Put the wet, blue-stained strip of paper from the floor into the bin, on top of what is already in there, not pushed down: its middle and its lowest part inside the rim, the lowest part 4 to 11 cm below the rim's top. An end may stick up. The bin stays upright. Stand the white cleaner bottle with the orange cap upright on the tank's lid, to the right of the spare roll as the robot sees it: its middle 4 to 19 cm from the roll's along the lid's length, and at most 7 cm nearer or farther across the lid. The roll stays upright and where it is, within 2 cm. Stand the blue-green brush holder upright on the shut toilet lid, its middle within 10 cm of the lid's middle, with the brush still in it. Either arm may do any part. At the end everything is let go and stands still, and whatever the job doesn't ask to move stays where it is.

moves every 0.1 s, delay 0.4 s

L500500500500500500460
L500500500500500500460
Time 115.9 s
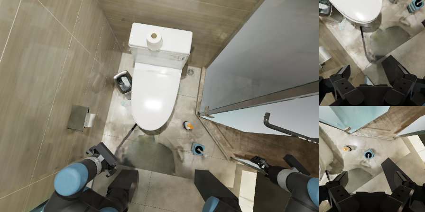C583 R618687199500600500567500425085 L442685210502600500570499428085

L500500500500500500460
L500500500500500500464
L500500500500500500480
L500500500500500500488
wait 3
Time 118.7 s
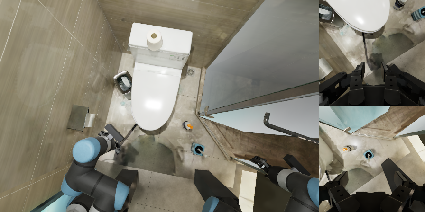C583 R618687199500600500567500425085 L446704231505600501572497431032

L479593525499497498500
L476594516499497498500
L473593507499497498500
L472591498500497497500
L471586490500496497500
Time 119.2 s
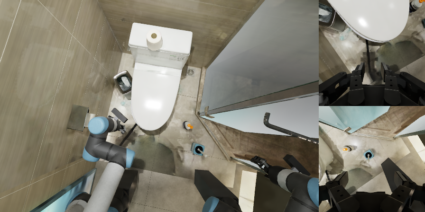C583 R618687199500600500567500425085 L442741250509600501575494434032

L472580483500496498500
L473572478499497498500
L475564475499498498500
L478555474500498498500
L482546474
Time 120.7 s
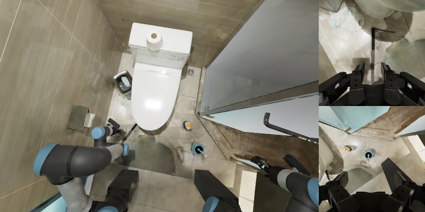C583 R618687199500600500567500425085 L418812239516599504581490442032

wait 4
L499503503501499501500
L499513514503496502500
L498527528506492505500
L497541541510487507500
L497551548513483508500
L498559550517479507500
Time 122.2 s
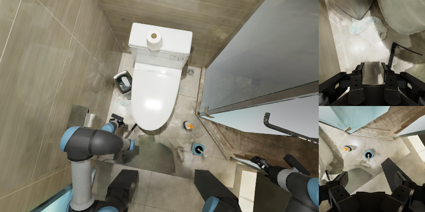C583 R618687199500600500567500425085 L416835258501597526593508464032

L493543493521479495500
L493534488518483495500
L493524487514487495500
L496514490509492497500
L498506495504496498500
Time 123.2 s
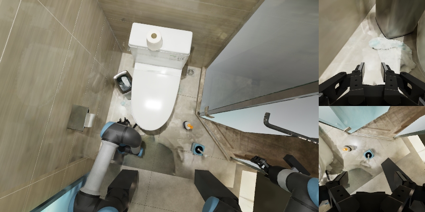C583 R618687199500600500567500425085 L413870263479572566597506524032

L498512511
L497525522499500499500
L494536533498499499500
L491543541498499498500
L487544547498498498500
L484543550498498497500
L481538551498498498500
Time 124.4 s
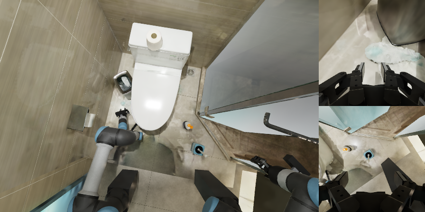C583 R618687199500600500567500425085 L405894291481575563596502527032

L494503506
L498502501
hold
hold
hold
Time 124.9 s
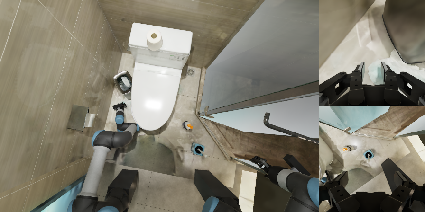C583 R618687199500600500567500425085 L398900305482576562596500528032

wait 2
L499502500
L499503501
L499503501
L500502501
L499502501
L499502501
L500503500
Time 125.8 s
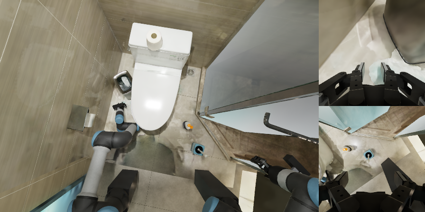C583 R618687199500600500567500425085 L398901305482577562596500528032

L500503500
L500503500
L500502500
L500503500
L500503500
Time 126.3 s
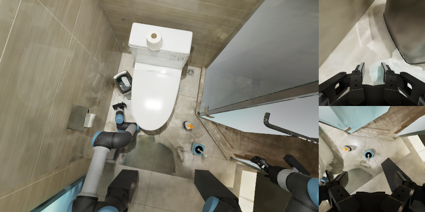C583 R618687199500600500567500425085 L397902306482577562596500528032

L500503500
L500502500
L500503500
L500503500
L500503500
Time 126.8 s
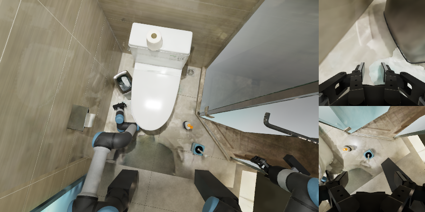C583 R618687199500600500567500425085 L397904306482577562596500528032

L500503500
L500500500
L500500500
L500499500
hold
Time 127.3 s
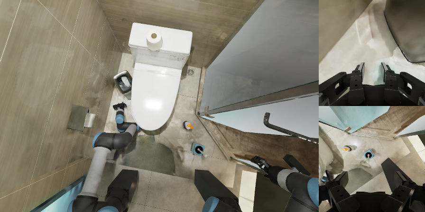C583 R618687199500600500567500425085 L397905306482577562596500528032

hold
L500499501500500500468
L500499501500500500468
L500499501500500500469
L499500500500500500484
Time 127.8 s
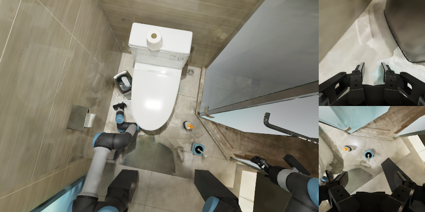C583 R618687199500600500567500425085 L397905306482577562596500528032

L500500500500500500491
L500499500500500500491
L500499500500500500491
hold
hold
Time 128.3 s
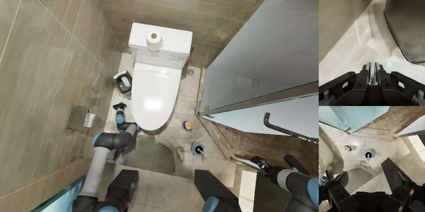C583 R618687199500600500567500425085 L397905306482577562596500528009

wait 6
L500496501
L500492501
L501486501502502503491
L503483501504505507491
L507478500506508509491
L510475499506510508491
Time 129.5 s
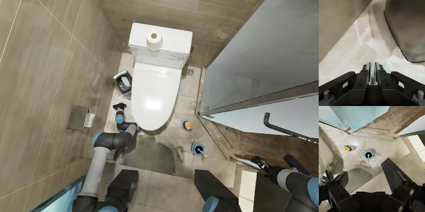C583 R618687199500600500567500425085 L397904305482577562596500528009

L513469498506511506491
L515465498506511505491
L517462498505510503491
L517462498504509502491
L516462497503508501491
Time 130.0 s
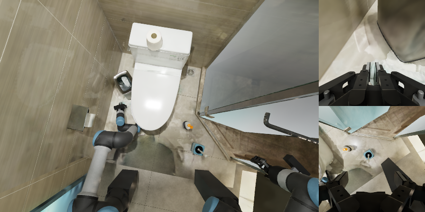C583 R618687199500600500567500425085 L400896304481571568598508518009

L516462497503508500491
L515461497502507499491
L515461497502507499491
L514461497502506499491
L514461497502506498491
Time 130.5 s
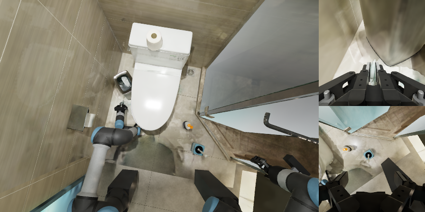C583 R618687199500600500567500425085 L406880302489565575599512504009

L513457496501506497491
L513454495501506497491
L513446495501506496491
L513442495501505496491
L511436496500504495491
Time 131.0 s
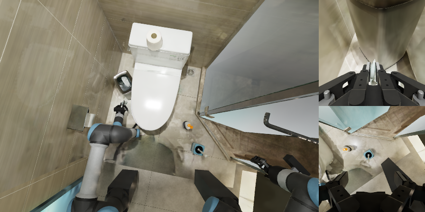C583 R618687199500600500567500425085 L413863300499564577599509494009

L509436496499502494491
L505434498498500493491
L502435499497498493491
L497437504496495493491
L494439507495492493491
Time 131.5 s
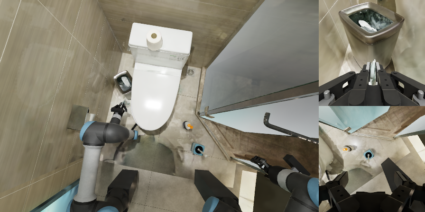C583 R618687199500600500567500425085 L418838296509564577599503486009

L490447512495489494491
L489454515494487495491
L489466518494487497491
L490472519494487497491
L494485512497492499491
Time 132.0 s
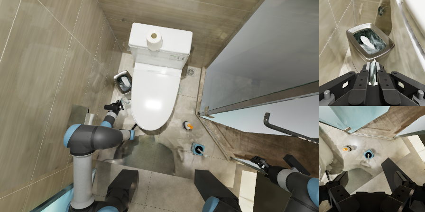C583 R618687199500600500567500425085 L417809297511567573599491493009

L498493506499497499491
hold
hold
hold
hold
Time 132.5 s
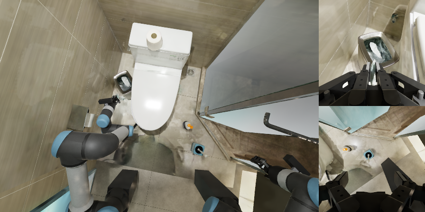C583 R618687199500600500567500425085 L413797304502573569598486511009

hold
hold
hold
L498496506499497500491
L496493511498494500491
